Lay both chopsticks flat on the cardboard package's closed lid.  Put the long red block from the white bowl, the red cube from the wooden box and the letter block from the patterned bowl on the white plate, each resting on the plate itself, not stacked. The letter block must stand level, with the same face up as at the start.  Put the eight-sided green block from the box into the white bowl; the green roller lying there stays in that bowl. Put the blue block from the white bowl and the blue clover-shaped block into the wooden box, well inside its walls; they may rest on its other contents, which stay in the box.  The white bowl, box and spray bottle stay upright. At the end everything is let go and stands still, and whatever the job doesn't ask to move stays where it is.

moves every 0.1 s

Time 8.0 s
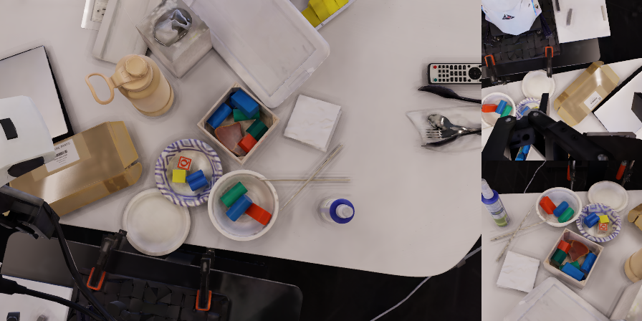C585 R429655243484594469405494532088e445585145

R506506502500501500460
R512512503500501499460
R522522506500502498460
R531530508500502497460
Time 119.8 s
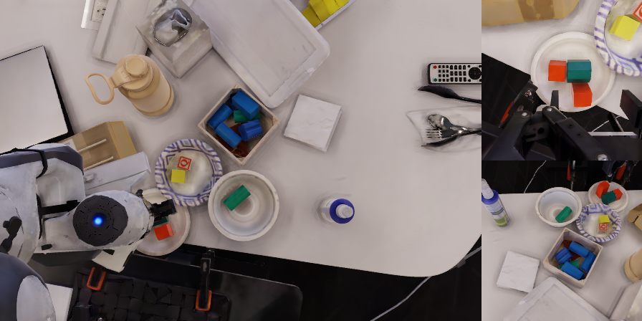C585 R454763242500600499594500533068e439597221

R500510505500501500483
R500519505500500500486
R501527504
R501535503
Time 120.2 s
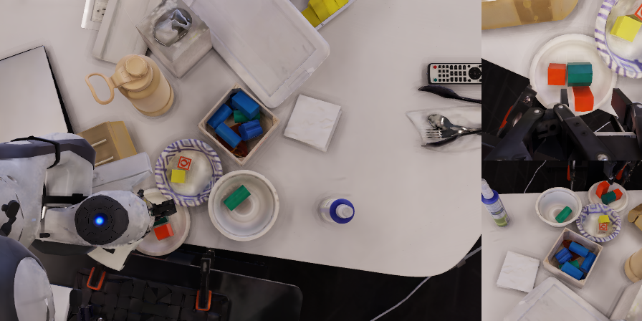C585 R454766243500600500595500531051e436601225

R501539503
R501536503
R501532504
R501526504
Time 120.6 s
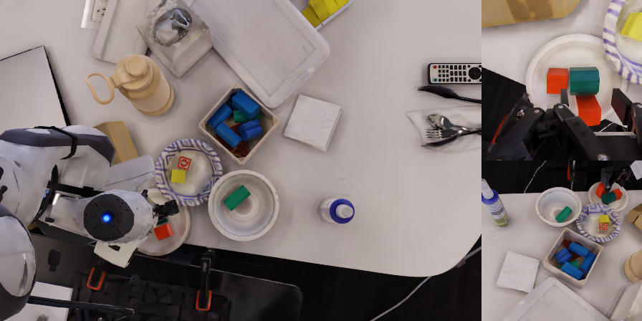C585 R454776242500600499595500531051e429609232

R501521505
R501514504
R501511504
R500509504
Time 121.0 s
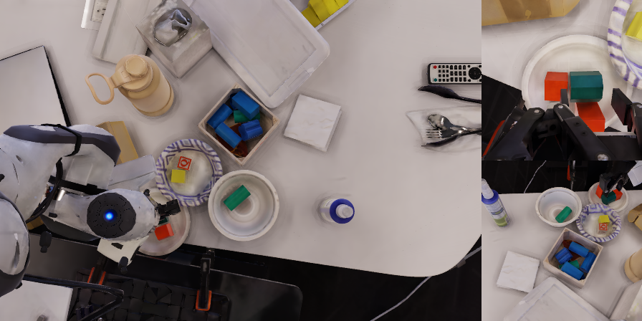C585 R454781242501600498595499531051e426614235

R500509504
R500509502
R500509500
R500507500
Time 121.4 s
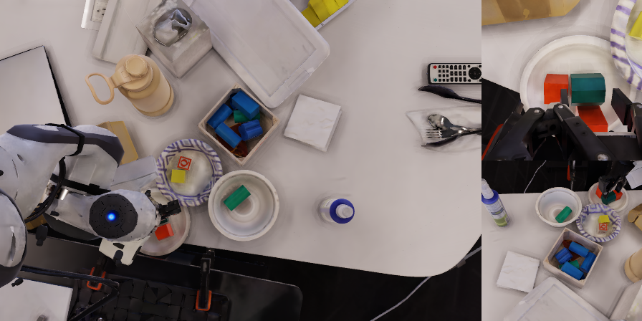C585 R454783242501600499595500531051e425616236

R499504501
R499502502
R499500503
R500500504
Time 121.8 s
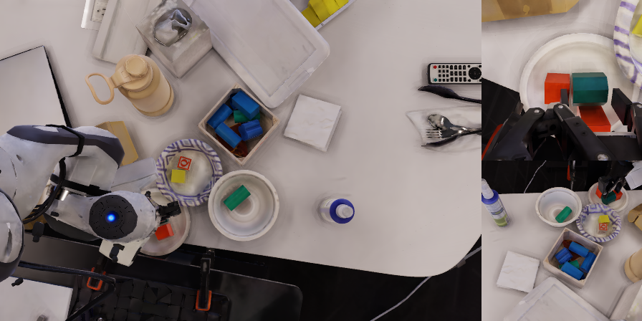C585 R454784242501600498595499532051e423618236

R500499504
R500499502
hold
hold
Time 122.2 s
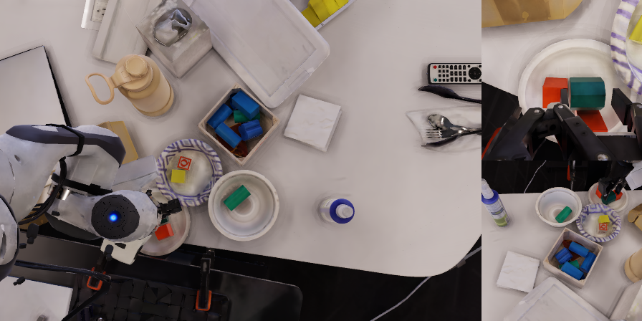C585 R454784243500600500595500532051e422618236

R499500497
R500500497
R500499498
hold
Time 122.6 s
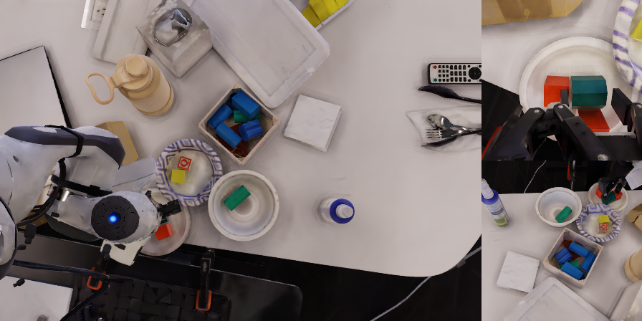C585 R454784242500600500595500532051e422618236

hold
hold
hold
R500499500500500500460
R500499500500500500460
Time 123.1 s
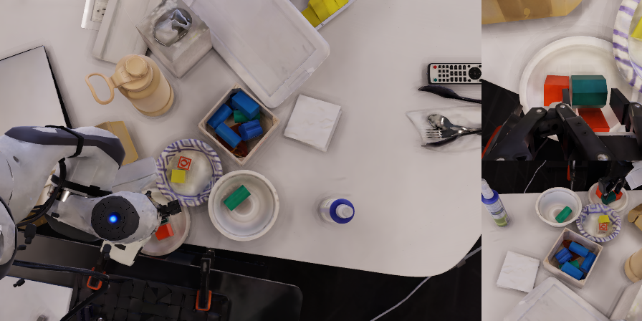C585 R454784242500600499595500532043e422618236

R500499500500500500460
R500499500500500500462
R500499500500500500463
R500499500500500500463
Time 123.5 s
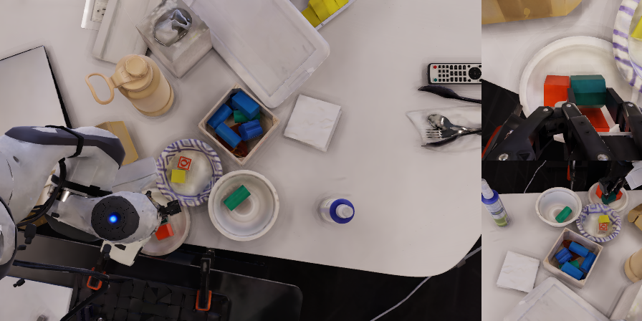C585 R454784242500600499595500532038e422617235

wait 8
R500492497
R500484494
R502471496
R503460500
R511448506
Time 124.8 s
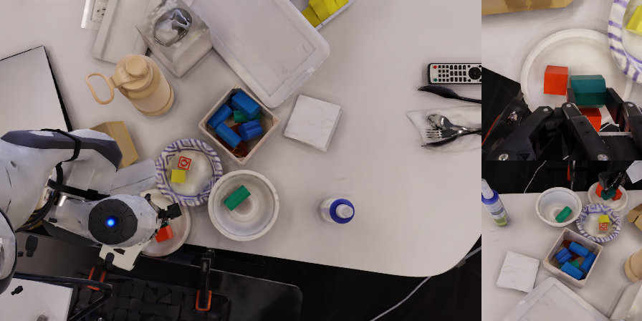C585 R455778240501600498594499534038e426612232

R518441511501502501490
R530449515502504502490
R538461518503504502490
R543472517503504501490
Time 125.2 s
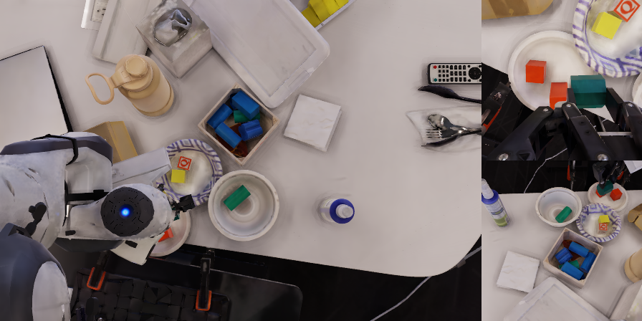C585 R465766245500600499594500533038e441600225

R530484510501504500490
R529492506500503500490
R530497504500503501490
R536500505500503502490
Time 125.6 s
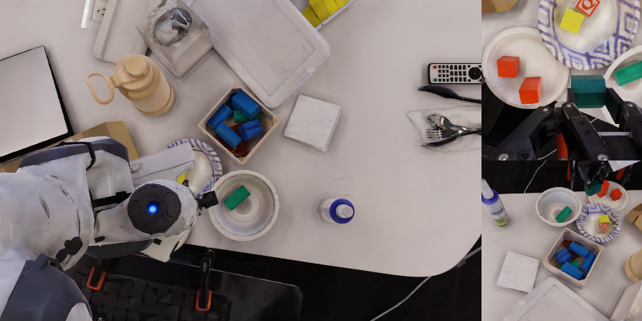C585 R474762247502600500595498532038e446597222

R543501503500503502490
R546501503500503502490
R548502503500502502490
R547508501
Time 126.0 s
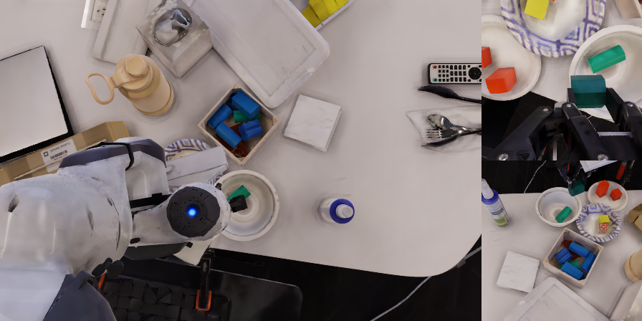C585 R489761245502600499596498528038e452597222

R547514500500501502490
R546520498
R538532499
R528540501
